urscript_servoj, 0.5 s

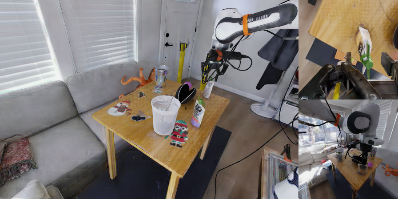R joints -29 -1 1 -112 0 110 36, 485 -257 110, -2 1 -100, 89 45 -1, 53. Camera 348 604 468, 46 -71 -53, -83 -55 2
servoj([-0.5040, -0.0173, 0.0176, -1.9582, -0.0068, 1.9277, 0.6357])
rq_move(103)

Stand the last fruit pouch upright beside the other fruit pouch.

servoj([-0.5027, -0.0299, 0.0199, -2.0034, -0.0149, 1.9855, 0.6279])
rq_move(219)
